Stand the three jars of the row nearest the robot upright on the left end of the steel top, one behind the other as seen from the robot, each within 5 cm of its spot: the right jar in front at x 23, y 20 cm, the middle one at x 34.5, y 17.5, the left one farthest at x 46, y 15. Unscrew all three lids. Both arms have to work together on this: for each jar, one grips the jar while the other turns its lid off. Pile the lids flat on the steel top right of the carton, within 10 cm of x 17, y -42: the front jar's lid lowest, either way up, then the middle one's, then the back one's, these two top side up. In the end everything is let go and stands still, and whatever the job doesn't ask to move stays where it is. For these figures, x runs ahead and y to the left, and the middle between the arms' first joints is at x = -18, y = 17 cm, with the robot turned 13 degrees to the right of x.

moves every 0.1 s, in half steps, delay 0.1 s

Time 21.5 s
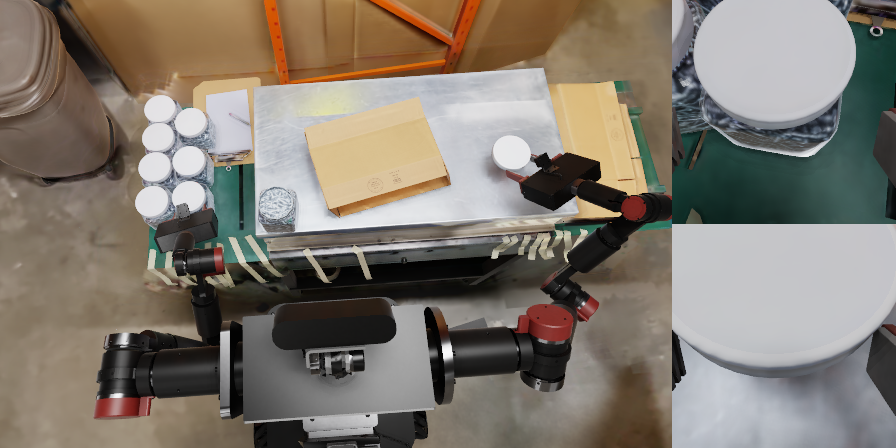C573 R614761365461570560584500554068e630770290 L399792346479574564595501531070e428787251

R518516503
R504506500
hold
hold
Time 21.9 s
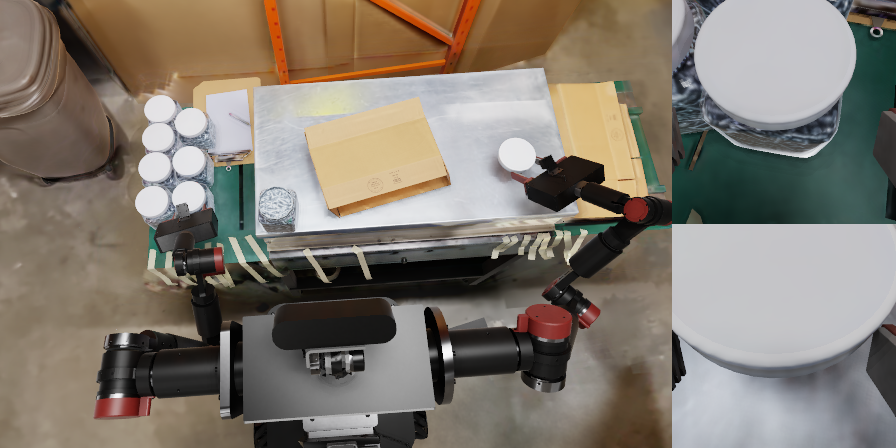C573 R616762365461569561585500553068e631771287 L399792346479574564595501531070e427787250

R502522500 L498518504
R500542500 L493536508
R500558498 L491546509
R500566498 L491544513
R498558498 L493524514
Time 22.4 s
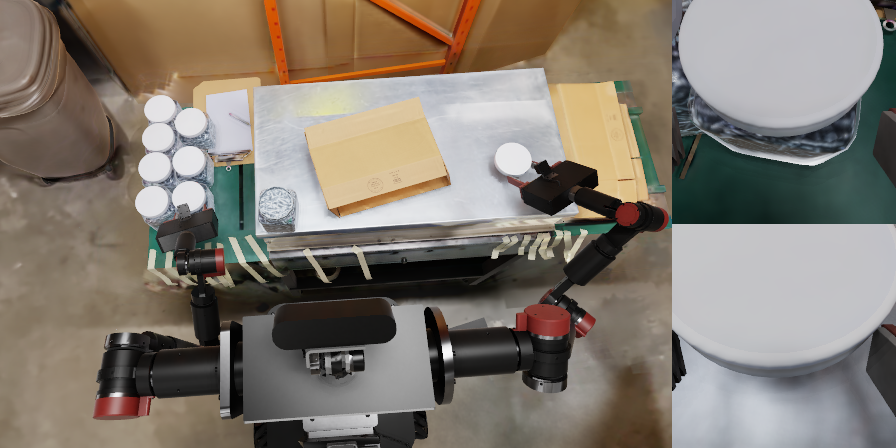C573 R616773365462569561584499554068e628775281 L398800349478573564595501531070e425788247

R500548500 L493508516
R500534500 L495502518
R500522498 L495500516
R500510500 L497500510
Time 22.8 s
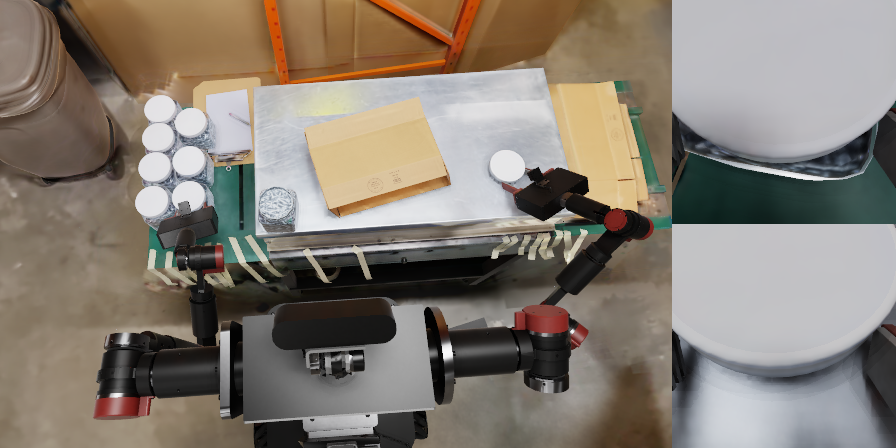C573 R616780365462569561584500554068e625779275 L397801352479574564595500531070e424788248

L498500504
R500500500500502498514
hold
hold
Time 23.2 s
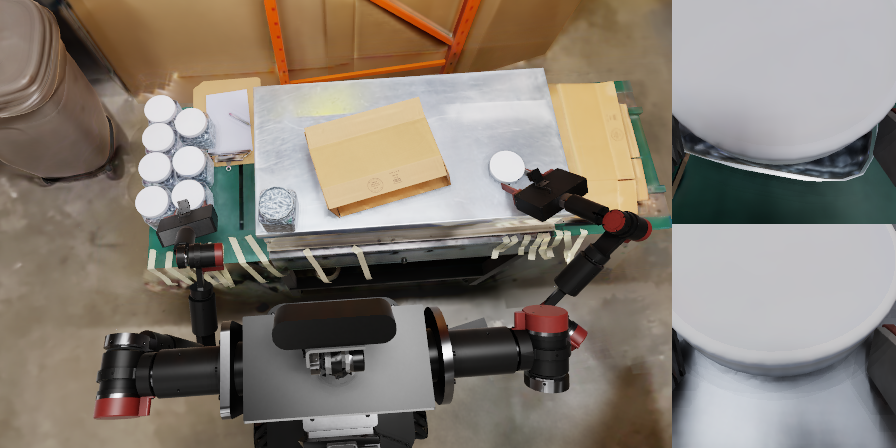C573 R616781365462569561585499553071e625779275 L397801352479574564595500531070e423788249

hold
hold
hold
R507492488
R513486479
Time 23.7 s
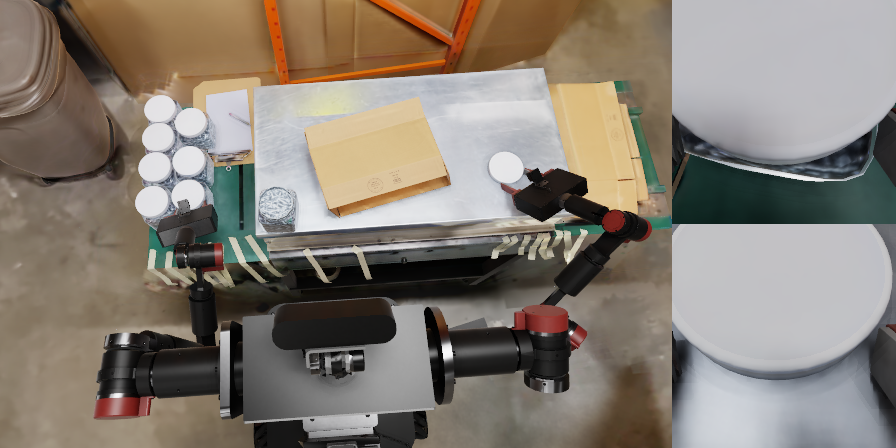C573 R617781364462570561585499553071e626779275 L397801352479574564595500531070e423788249

R514466477502500502500
R513448479504500504500
R511454485
R507466490504500500500e522488502
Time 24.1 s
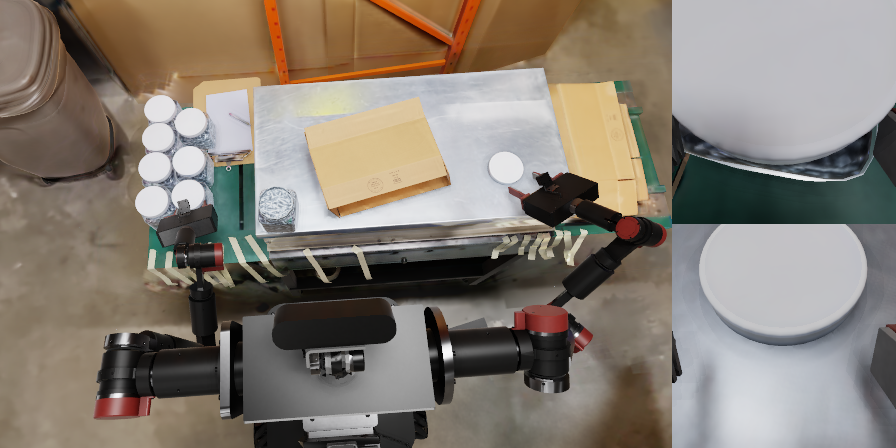C573 R619774360461568562585501553071e628777274 L397801352479574564595500531070e423788249

R502482494e514494495
R502494498
hold
hold
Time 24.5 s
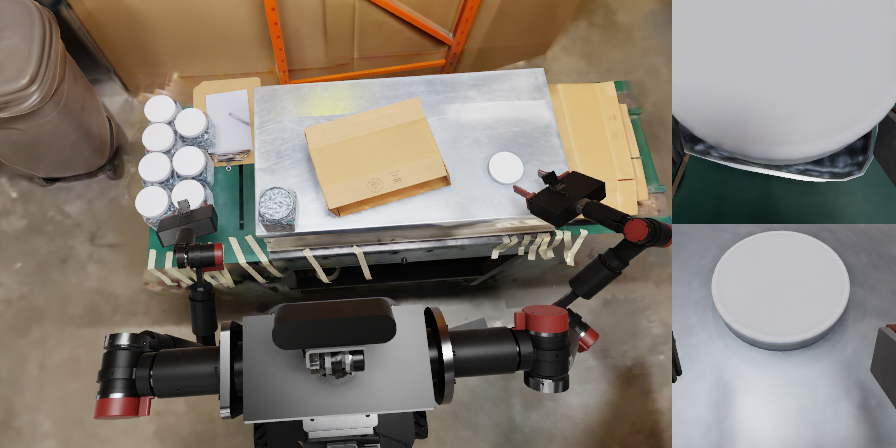C573 R620770359461567563585499553071e631776275 L397801352479574564595500531070e423788249

L500498500500498500480
L500500500500498500480
L500500500500500500482
L500500500500500500482
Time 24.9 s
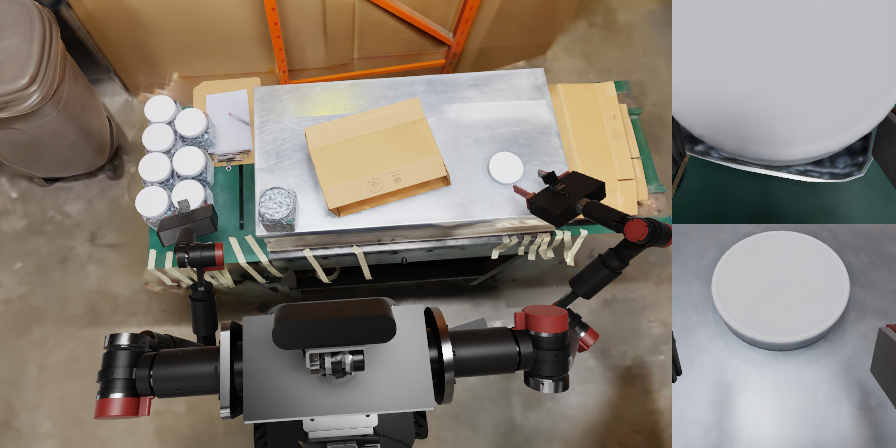C573 R620770359461567563585499553071e631776275 L397801352478574564595500531069e423788249

L500500500500500500482
L500496498
L500492500
L502492500498500498490
L502492500
L502490500494500498490
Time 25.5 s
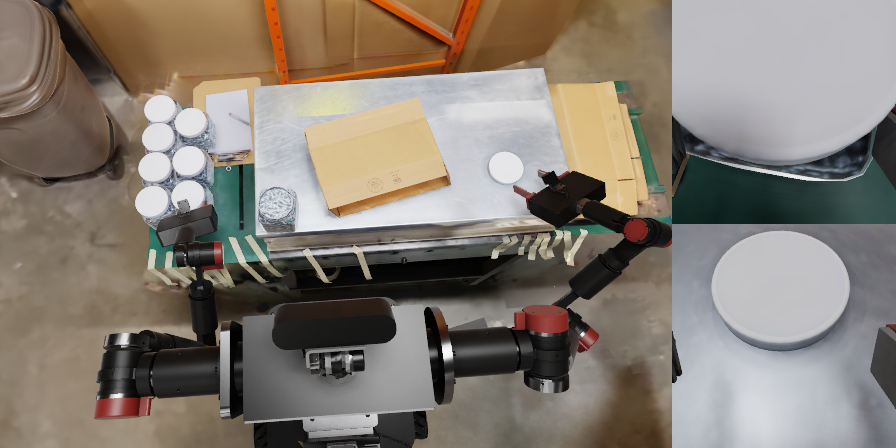C573 R620770359461567563585499553071e631776275 L397801352479575563595501531069e424788251

L504488500488500497490
L506486502486498495490
L506484502484498493490
L506482500480500493490
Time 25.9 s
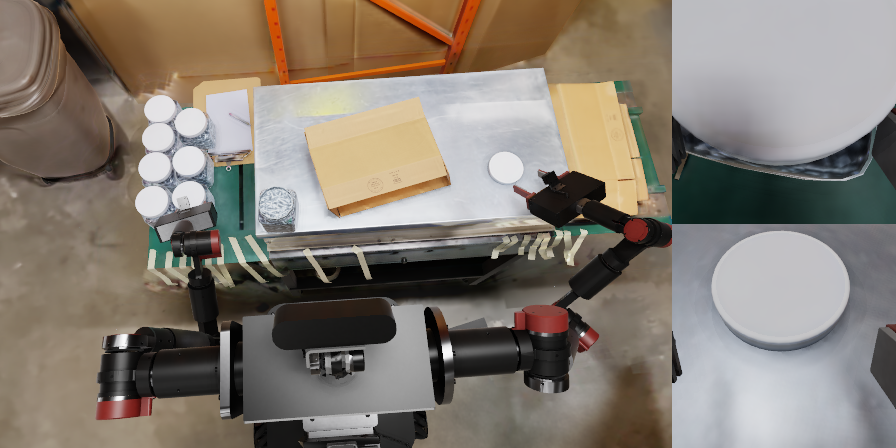C573 R620770359461567563585499553071e631776275 L398799351481581555595501532069e425786260

L508480501478500492490
L508482503478500492490
L508482503480500493490
L506484502482500493490
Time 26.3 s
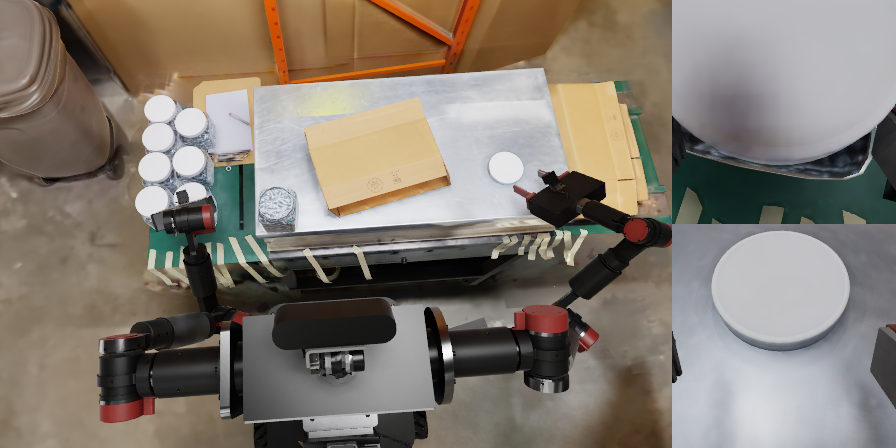C573 R620770359461567563585499553071e631776275 L399797350486591540595501532069e425780275

L506486502482500493490
L506488502484500495490
L504488502488500495490
L502488502494500498490
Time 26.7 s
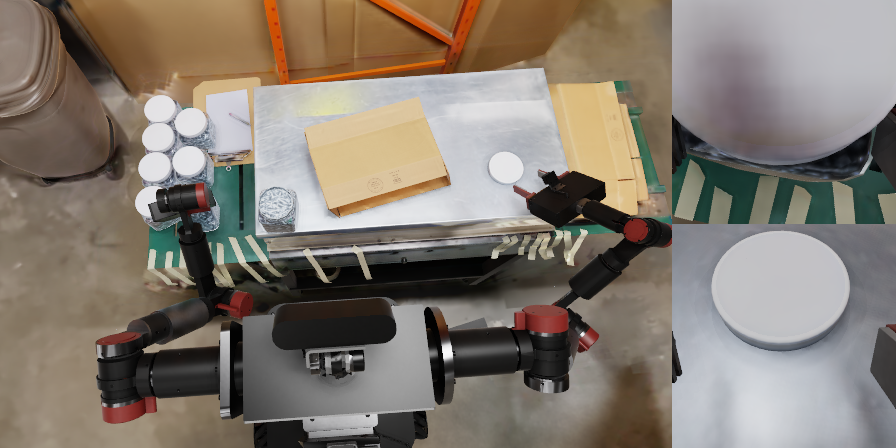C573 R620770359461567563585499553071e631776275 L400795350490596528595500532069e425775285

L502486502496500498490
L500484502
L500482502
L500488502
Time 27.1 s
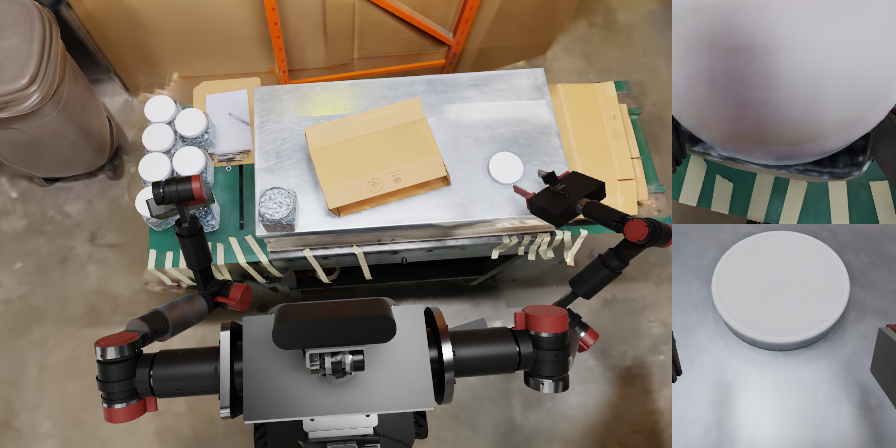C573 R620770359461567563585499553071e631776275 L401792350492597525595500532069e425772289

L500496502
hold
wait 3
L500490502
L500480502
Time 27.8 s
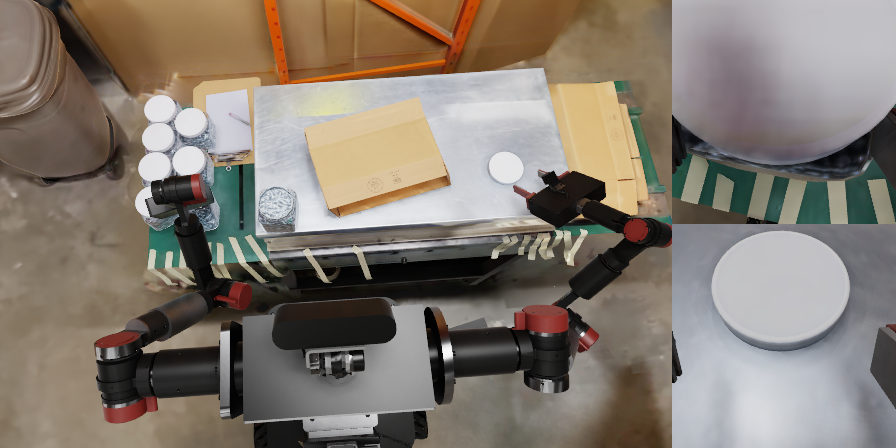C573 R620770359461567563585499553071e631776275 L401790350492596525595500532069e425771291

L502462502500504500490
L506446504500508500490
L513428511500514500490
L519416513500522500490
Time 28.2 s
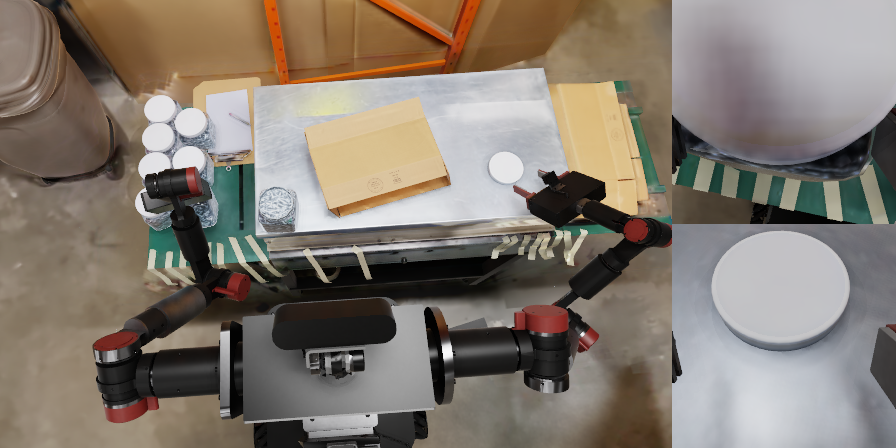C573 R620770359461567563585499553071e631776275 L402780351493597525596500526069e424764298

L527408518502530500490
L533406522502536500490
L536410525502542500490
L542412525502546500490
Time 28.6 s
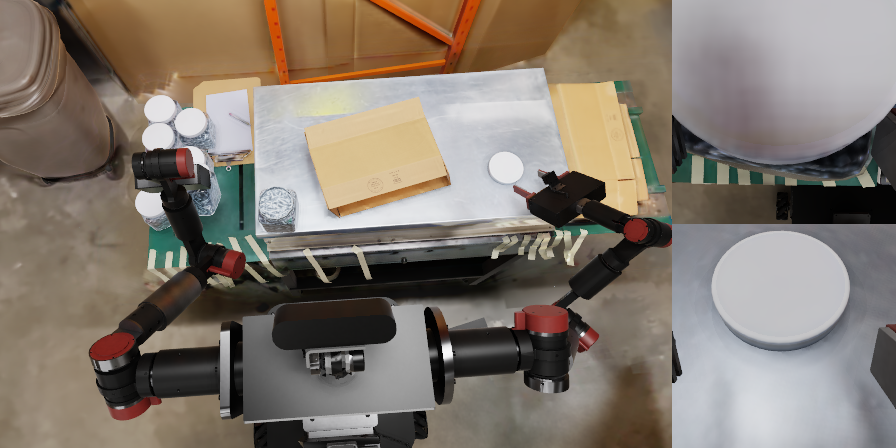C573 R620770359461567563585499553071e631776275 L409761355500597526600500500069e423751308

L548422525502552500490
L554434526500558500490
L558456526500562500490e513446519
L560472526502562500490
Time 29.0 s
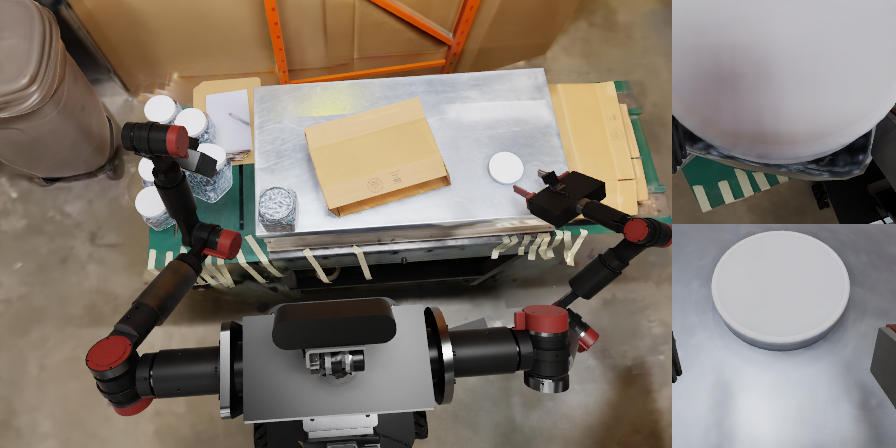C573 R620770359461567563585499553071e631776275 L420748361511597524591500458068e423739315

L563486522500562500490
L565494521500566500490
L565500519500566498490
L567500517500564498490
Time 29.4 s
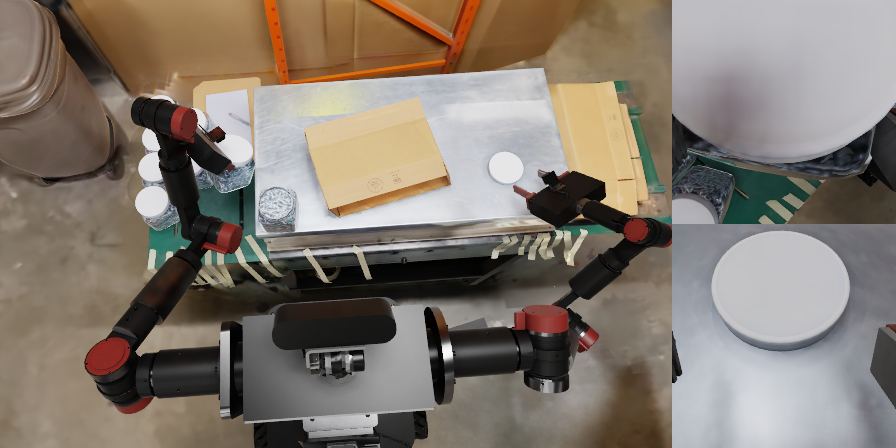C573 R620770359461567563585499553071e631776275 L433746365522596515560499420068e424732317

L565498515500560500490
L563498512500558500490e485470513
R497482510502502502500 L558498508500554500490e483468513
R495462518504504502500 L554498508500550500490
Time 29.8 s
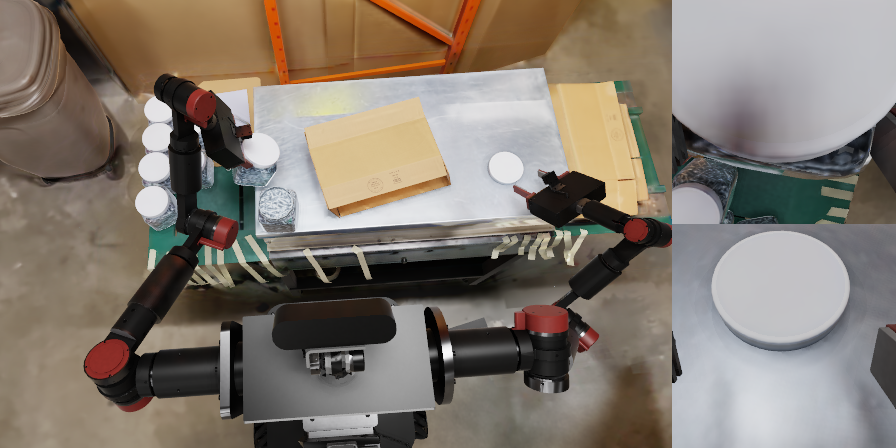C573 R620769359461567563585500553071e631775276 L445746368526596506524499403068e423727319

R490430533508508505500 L546502505500542500490
R487404545510512505500 L544502503500538500490
R461400543512512505500 L536512501500532500490
R437404538512510505500 L530520500500526500490
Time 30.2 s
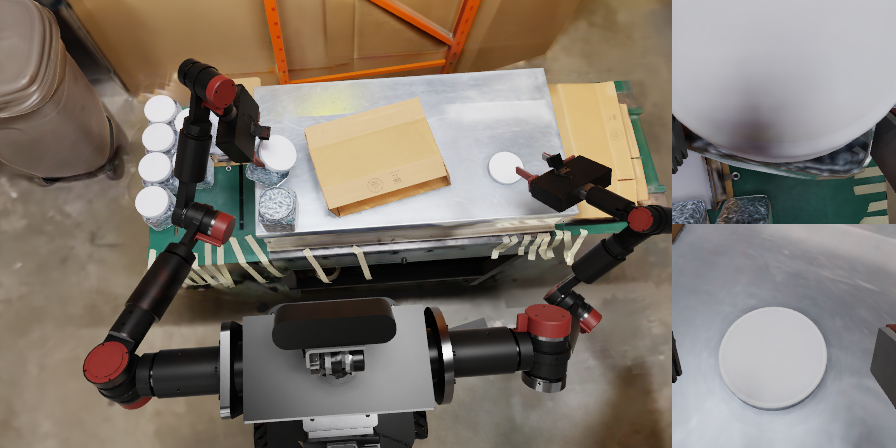C573 R617754367464562569589501546071e631771287 L455747369527596497493499400068e423721320

R403444517506502502500 L520524499498516500490
R380480498502496500500 L512520501500508500490
R368494489502492500500e452506531 L502514500500504496490
R368494489504492500500e450504531 L496508500498502494490
